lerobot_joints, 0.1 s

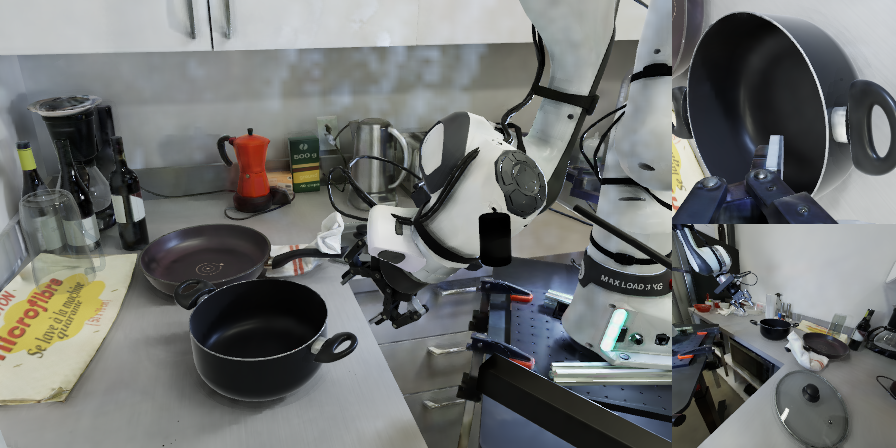R joints -6 -2 43 -156 -83 142 45, 386 173 201, 58 -33 -75, -70 27 -66, 69. Camera 225 808 631, 27 -87 -42, -95 -30 0
{"j1.pos": -5.9, "j2.pos": -1.9, "j3.pos": 42.8, "j4.pos": -156.4, "j5.pos": -83.1, "j6.pos": 142.4, "j7.pos": 45.3, "grip.pos": 78}

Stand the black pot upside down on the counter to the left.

{"j1.pos": -5.4, "j2.pos": -0.8, "j3.pos": 43.2, "j4.pos": -155.5, "j5.pos": -85.2, "j6.pos": 142.1, "j7.pos": 48.2, "grip.pos": 78}
